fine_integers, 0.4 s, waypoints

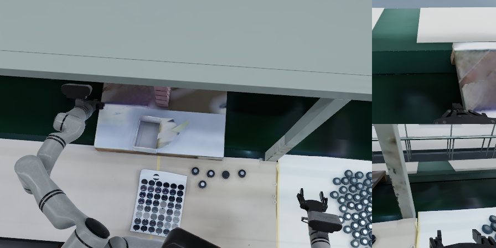R 421 -329 118, 79 21 -58, 26 -97 1, 64. L 426 547 69, 51 18 -84, 33 -94 0, 1. Camera 112 18 1459, 26 12 -96, 41 -91 0
42055,-32897,11767,-26770,-3616,-13748,6420,42596,54746,6866,-28888,-4876,-8416,139

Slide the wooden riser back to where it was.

42055,-32897,11767,-26770,-3616,-13748,6420,39561,57109,12466,-28738,-5047,-8465,4648
